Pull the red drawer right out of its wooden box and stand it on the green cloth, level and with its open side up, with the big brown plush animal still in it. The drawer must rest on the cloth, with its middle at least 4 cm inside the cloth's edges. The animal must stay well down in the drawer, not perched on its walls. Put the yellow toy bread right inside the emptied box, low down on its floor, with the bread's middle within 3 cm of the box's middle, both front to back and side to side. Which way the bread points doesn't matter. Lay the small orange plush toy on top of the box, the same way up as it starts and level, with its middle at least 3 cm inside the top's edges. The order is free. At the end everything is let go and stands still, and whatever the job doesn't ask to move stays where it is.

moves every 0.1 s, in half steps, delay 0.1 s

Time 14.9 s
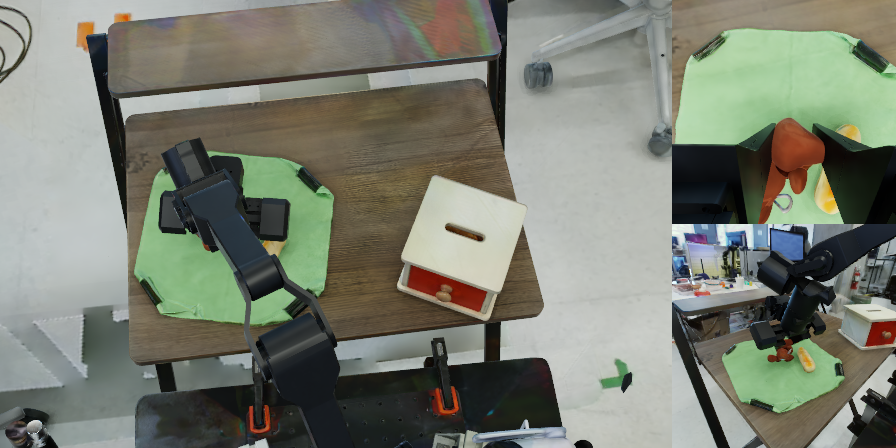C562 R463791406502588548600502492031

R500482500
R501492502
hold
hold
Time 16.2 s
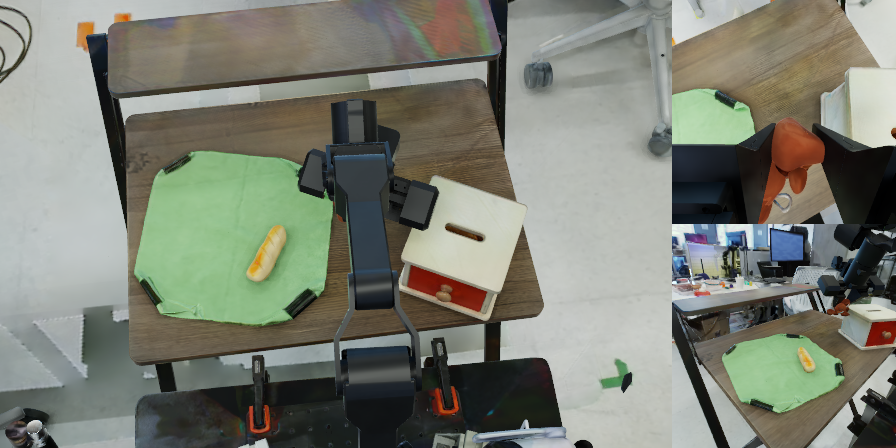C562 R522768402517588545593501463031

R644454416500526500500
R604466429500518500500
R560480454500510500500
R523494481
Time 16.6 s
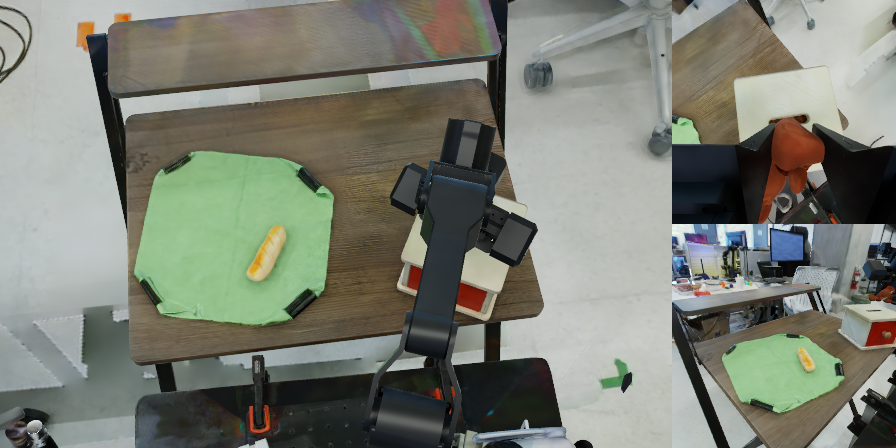C562 R549760387524588542585501448031

R502498496
hold
hold
hold
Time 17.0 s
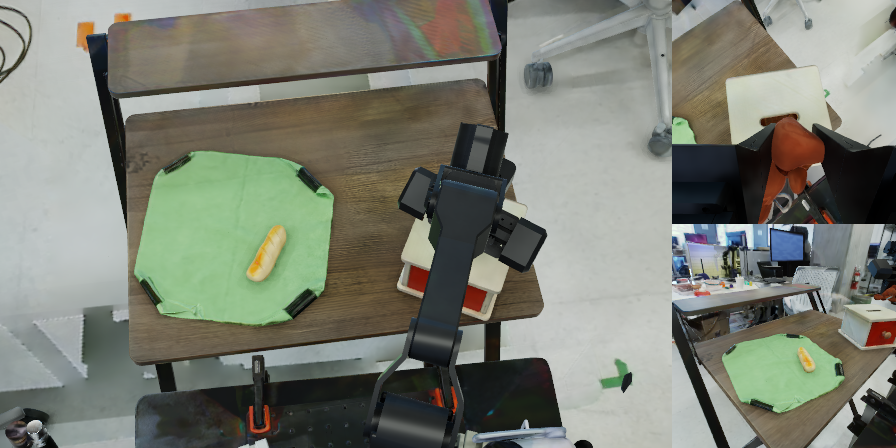C562 R551759385524588541585501448031

hold
R506500508
R509504516
R512506521
R512508521499498498500
R512510521
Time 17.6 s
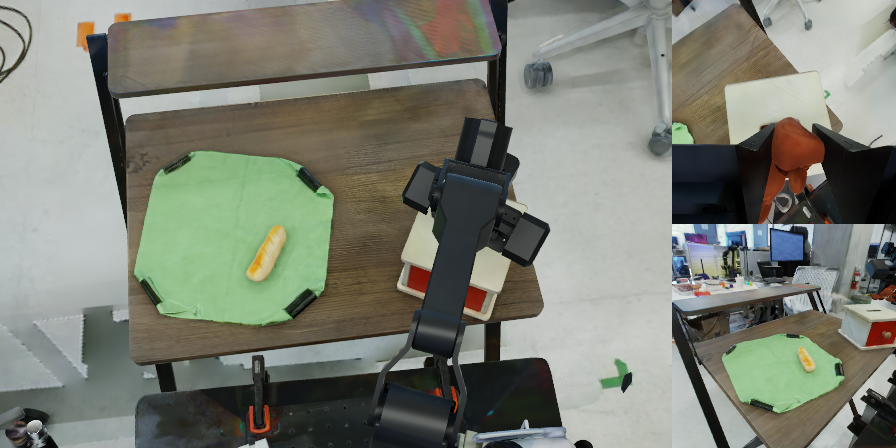C562 R552760388524588541585501447031

R511514519
R509518516
R507522513
R505522511
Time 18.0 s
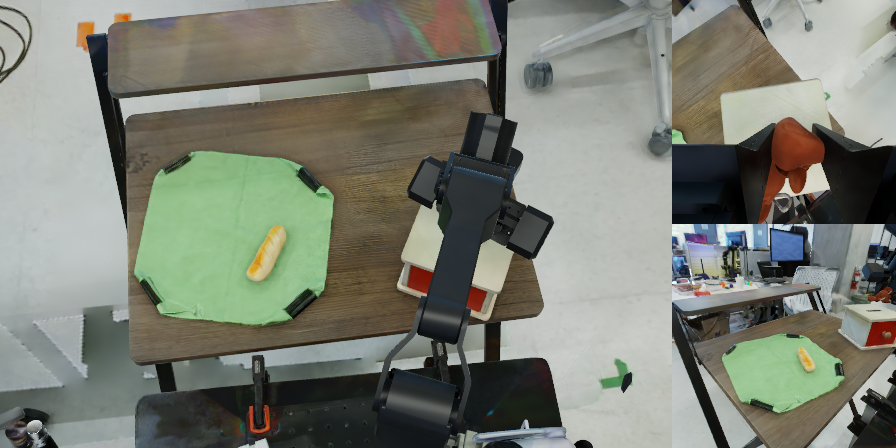C562 R554762391524588541585501448031

R506522508
R505526506
R505526506
R502522506
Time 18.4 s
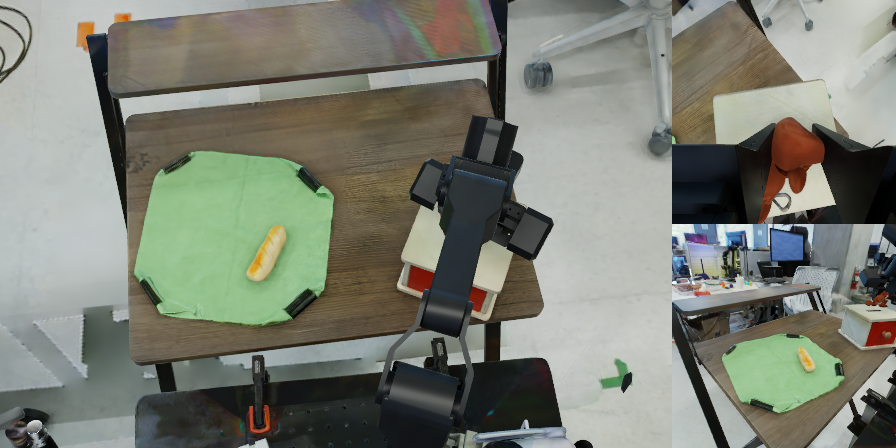C562 R555767393524588541585501448031

R501518504
R501512504
R501510502
R501508502498498501536
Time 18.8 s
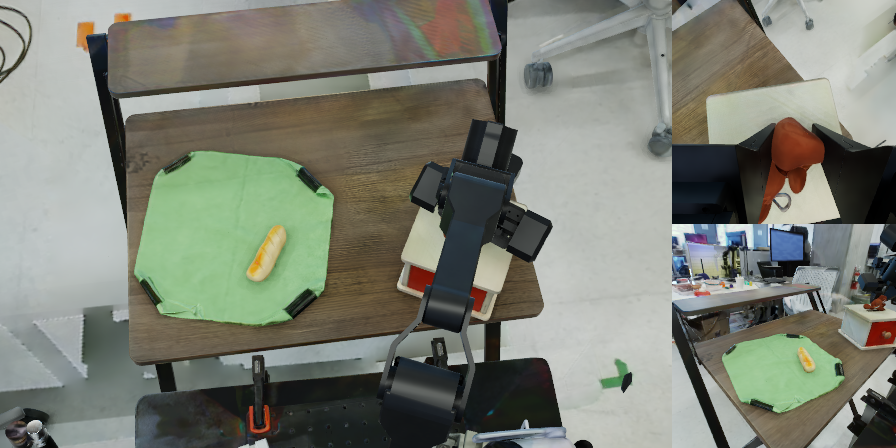C562 R556770394524588541585501448031

R500504500499500498536
R501500502499500498524
R499502498
R500498500
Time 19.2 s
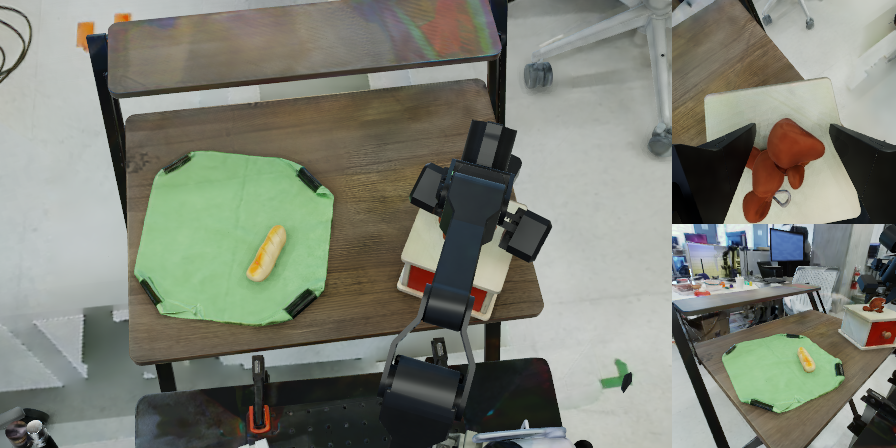C562 R556770394524588541586500449068

R500498500
R495490494
R492482489
R490482483
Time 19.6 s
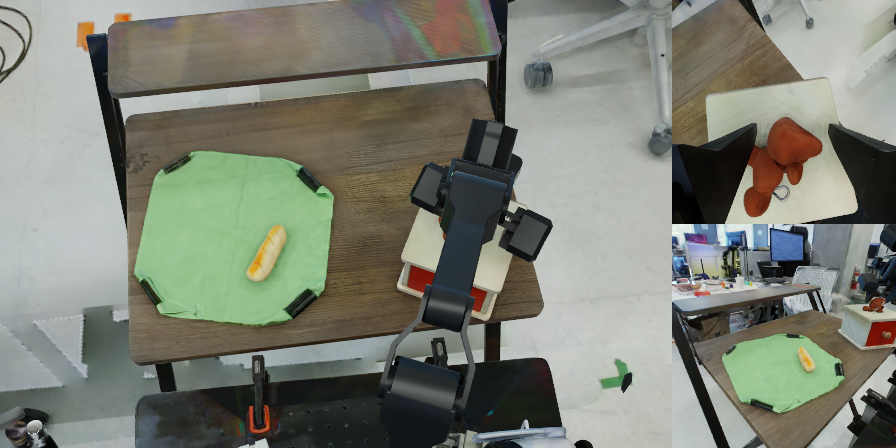C562 R555769393524588541586500449067

R490482483
R490482483
R491480484
R491482484
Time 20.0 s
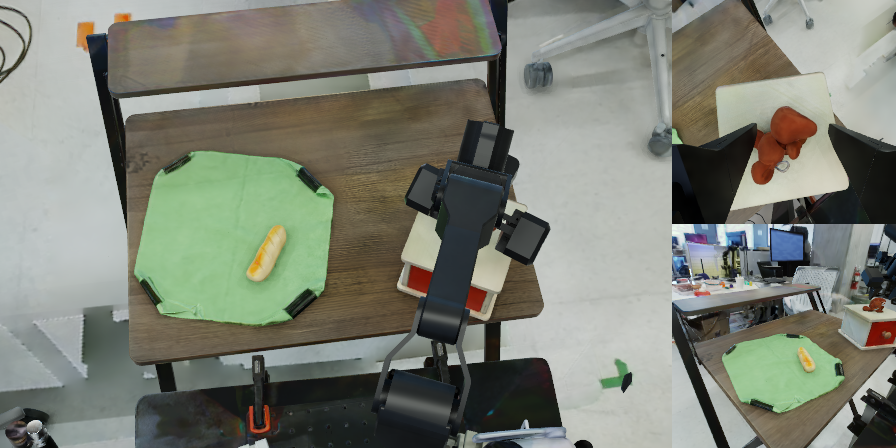C562 R553765390524588541586501449067

R491482484
R491482484
R491480484
R492482481
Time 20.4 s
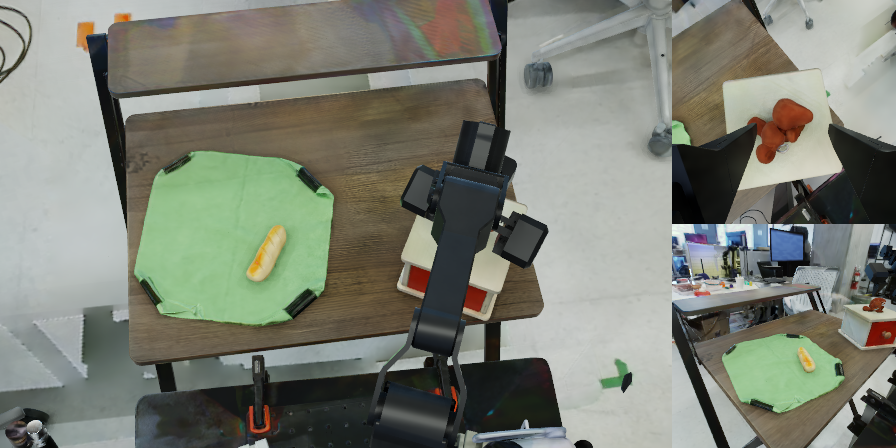C562 R552761387524588541586501449067

R490480483
R490482483
R489480485
R494490492
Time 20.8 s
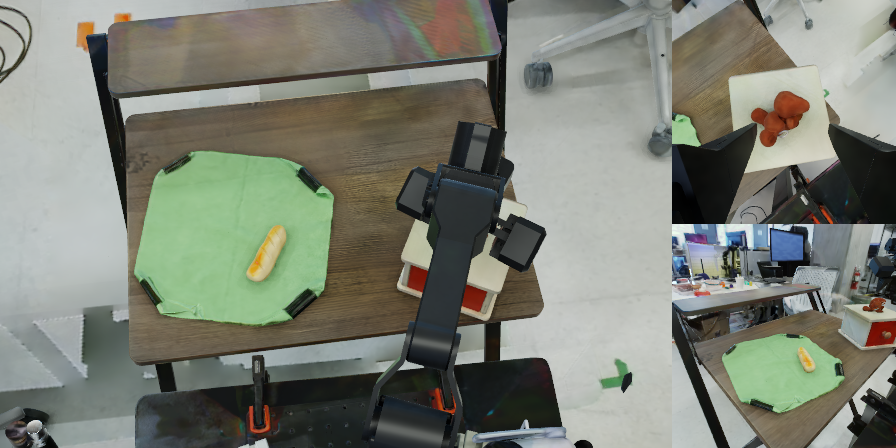C562 R550757384524588541586501449067

R500496497
hold
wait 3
R499504496
R497512490502498503500
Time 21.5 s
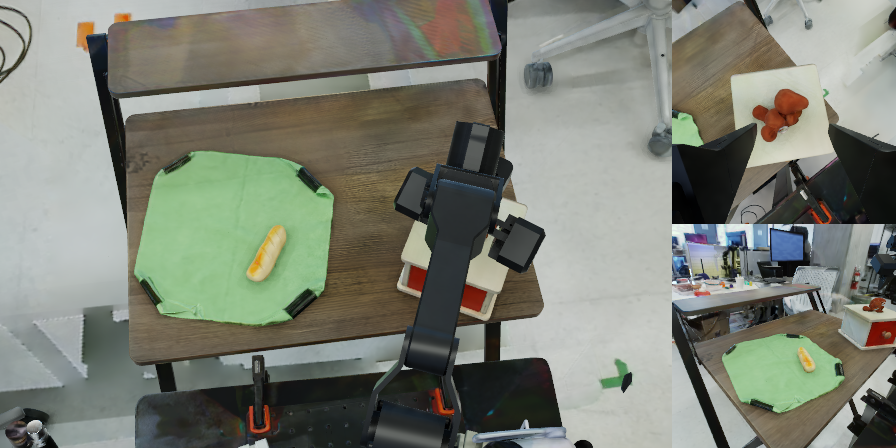C562 R549756383524588541586500449067

R494522482504494505500
R492534471505492506500
R486544463507490507500
R482552454509490509500
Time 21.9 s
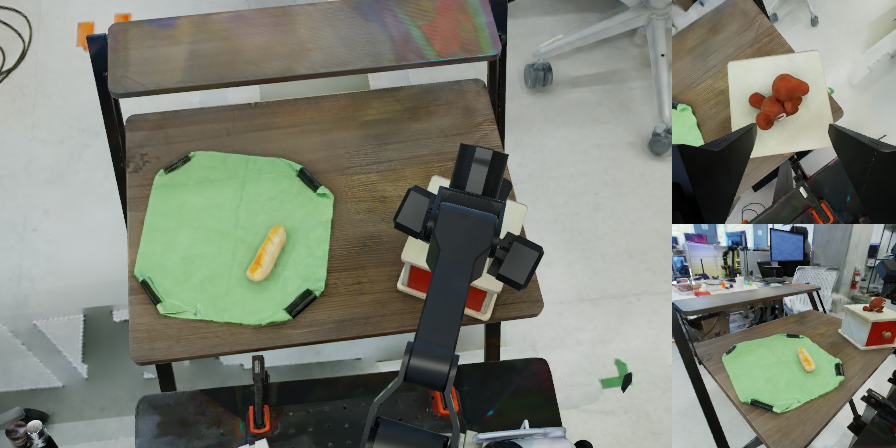C562 R548761379520588544587505452067

R479554451509488509500
R477556448507488507500
R474556447509488506500
R474550450509490506500
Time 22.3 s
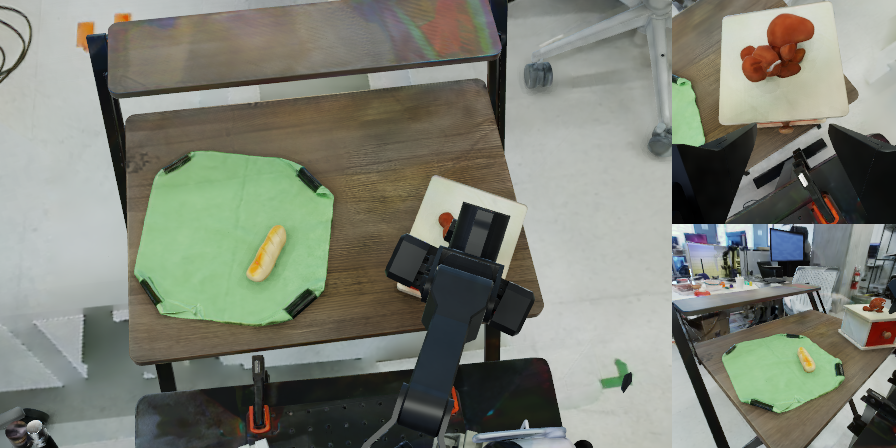C562 R544772368511586550590512458067

R477542455507490507500
R483532466505492504500
R490520480504496502500
R494506492
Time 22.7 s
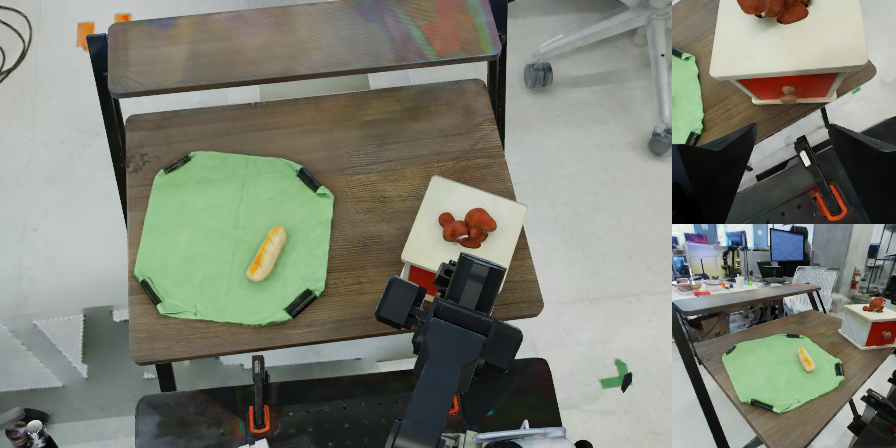C562 R540779360505583555592518465067

hold
hold
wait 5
R500508507
R501516514
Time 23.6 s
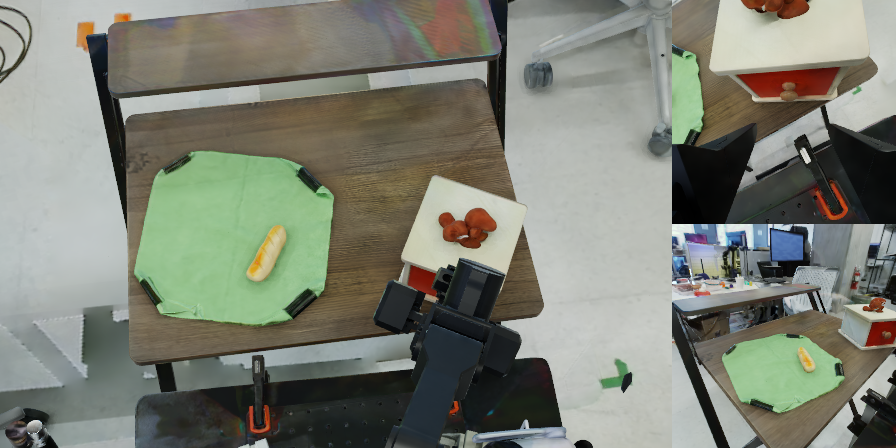C562 R540780360505583556592518465067

R501520519499500498493
R504518519502500499493
R504516519
R503520518
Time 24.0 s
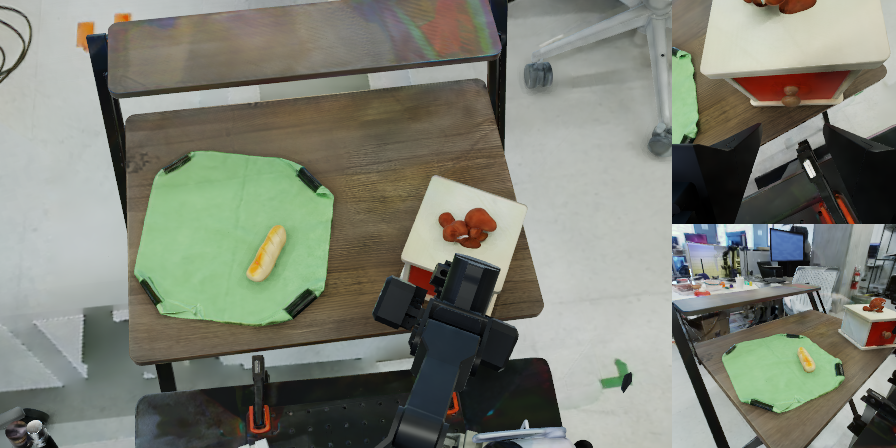C562 R540783364505583556592518465061

R503518518498502501493
R503518518497502500495
R504516519
R502518520
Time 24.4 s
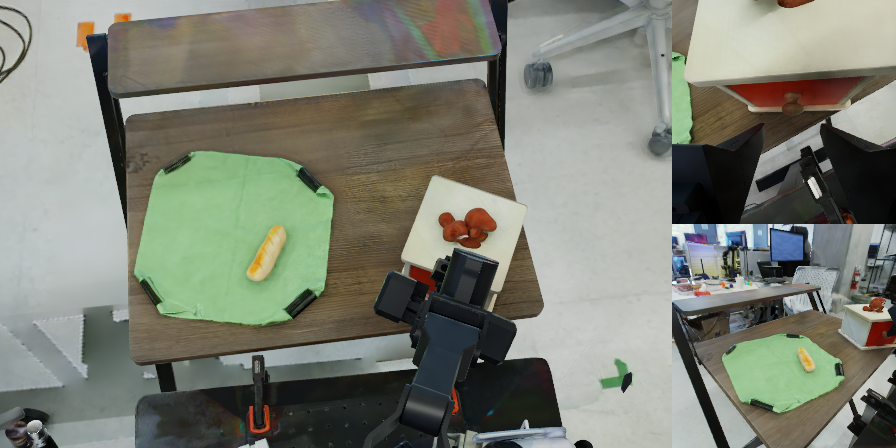C562 R540787366505583555592518464053

R501518519500500500494
R503518518500500500494
R504518519
R505516521
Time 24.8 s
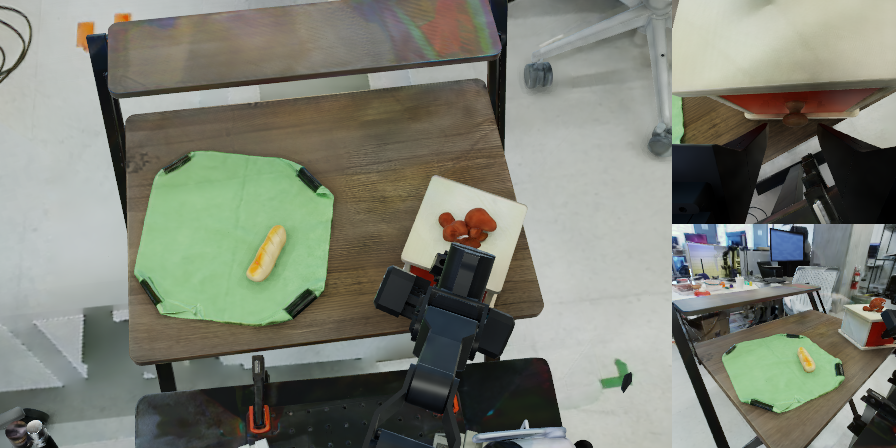C562 R541791371505583555592518464049

R506512515
R504510512
R503508508
R503506508
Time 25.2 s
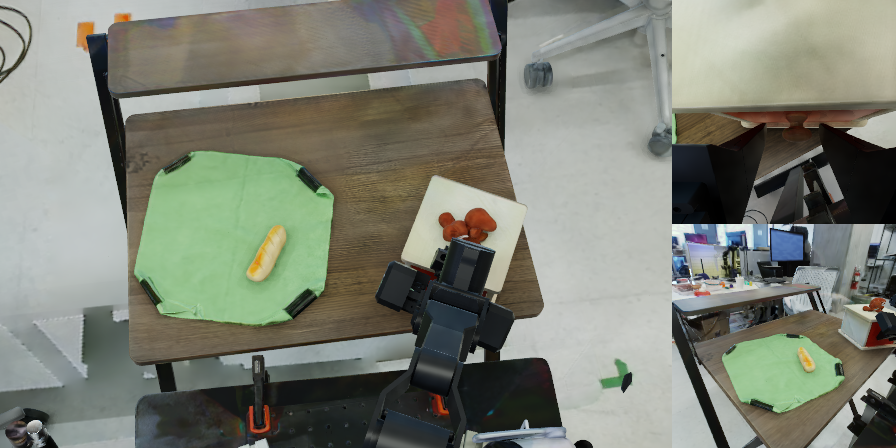C562 R541793373505583555592518465048

R501504504500500500460
R501500502502500499460
R501500502502500499467
R503500500500500500483
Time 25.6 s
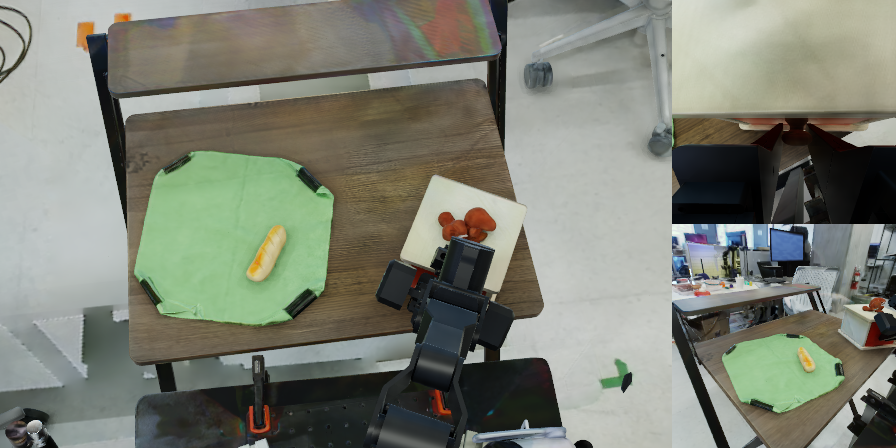C562 R541793374505583555592518465017

R500500500500500500484
R501498502500500500484
R497500502500504500490
R494500505500510500490
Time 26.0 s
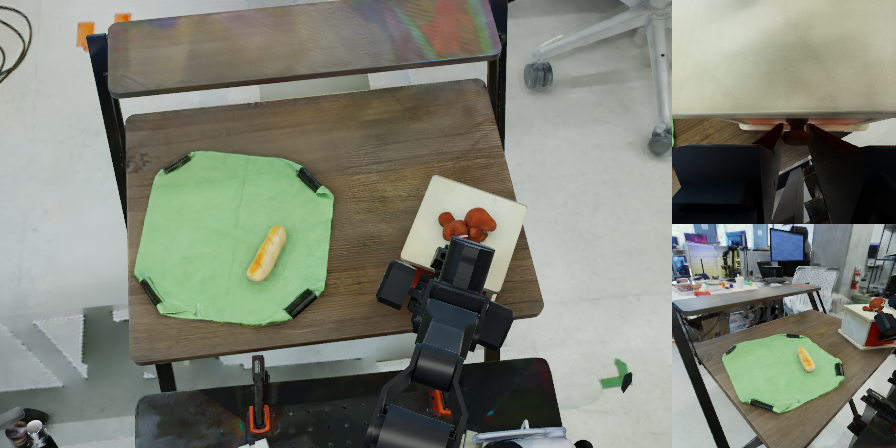C562 R541793374505583555592518464017

R488502504500512500490
R487500507501514502490
R485500506501514502490
R483498510500516500490
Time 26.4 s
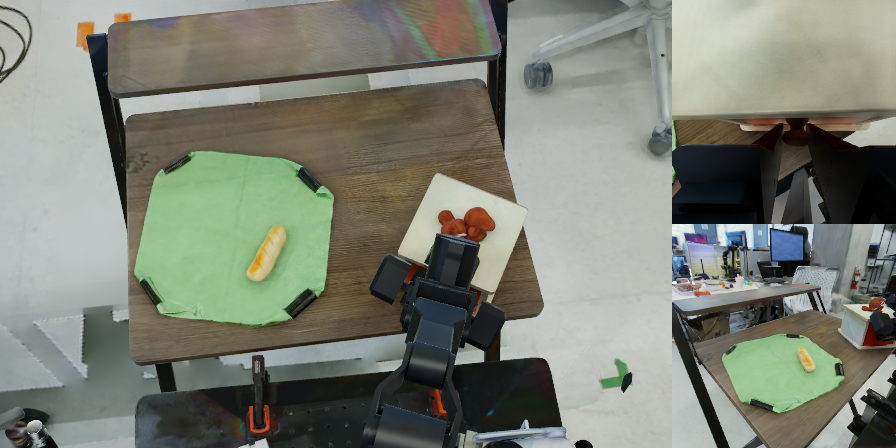C562 R539793375510583555588518457017

R483500510500516500490
R483500510500516500490
R487500509500516500490
R487500509500514500490
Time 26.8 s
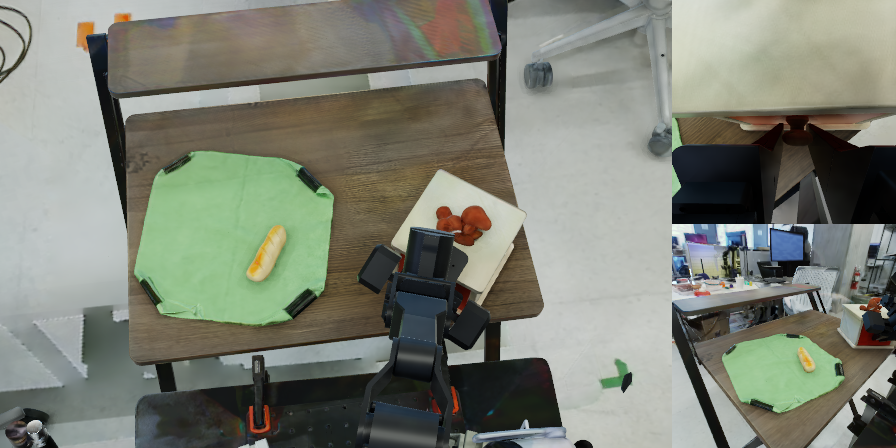C562 R536793376516583553583517447017

R490500507501510502490
R494498505500506500490
R496502498
R496500495500498500490
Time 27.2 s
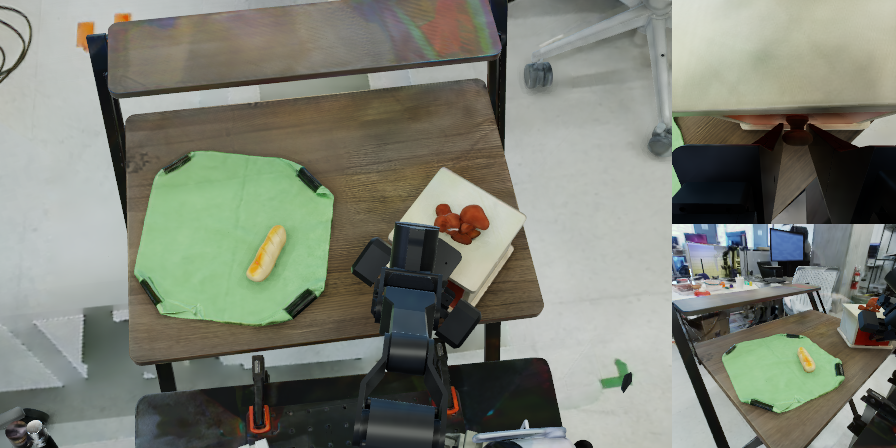C562 R534793377520583552580517442017

R491502487
R488502484
R492502489
R492502489
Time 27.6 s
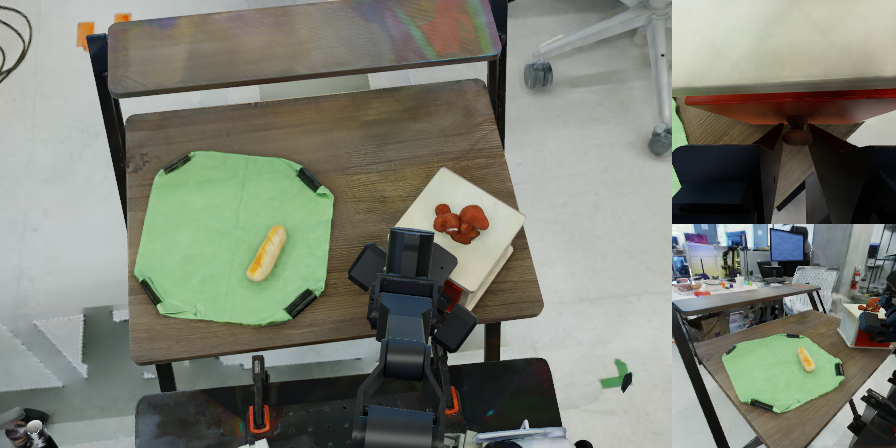C562 R533793376519583553580518443017

R491502487
R489502485
R493500490
R495502489
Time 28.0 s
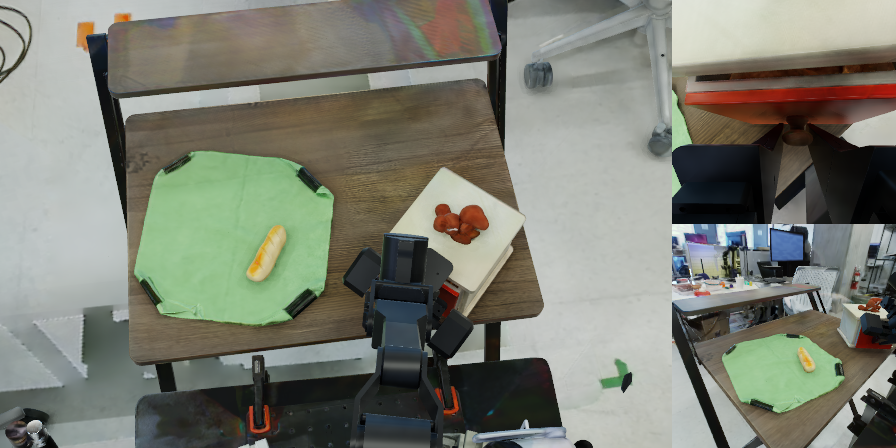C562 R531793373519583553580518443017

R493502490
R490500490
R493500490
R495502489
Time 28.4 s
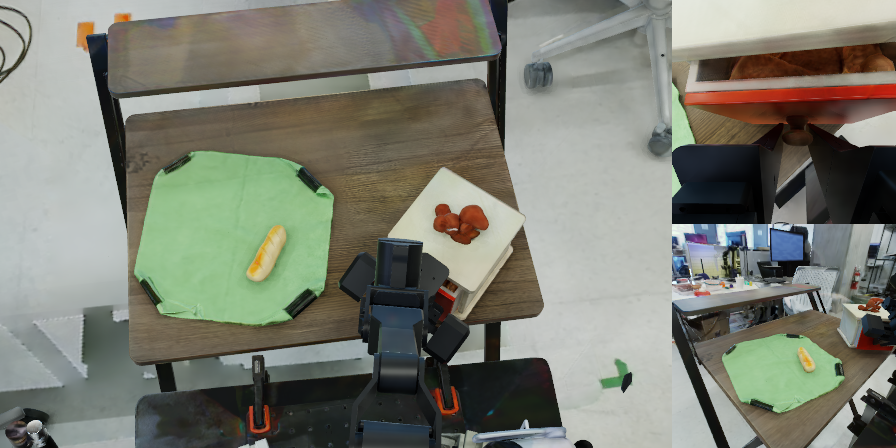C562 R530793372519583553580518443017

R496502491498502501490
R494502492
R493500493
R493500493
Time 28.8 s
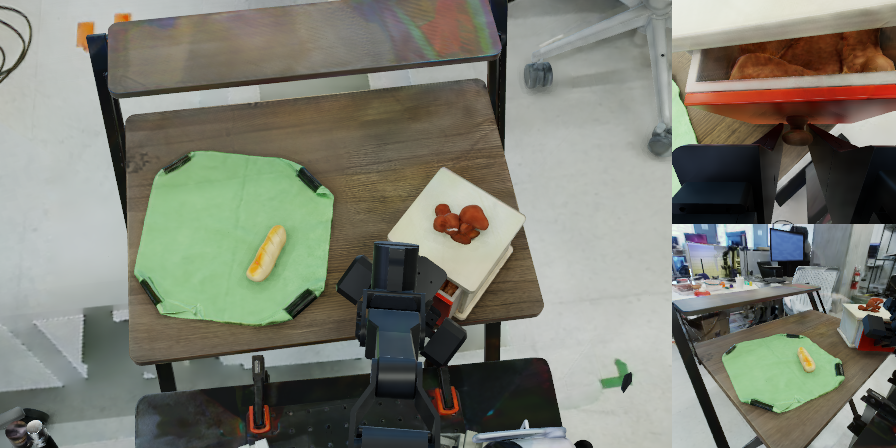C562 R529793370520583552580518442017

R493500493
R495500494
R494500492
R494500492
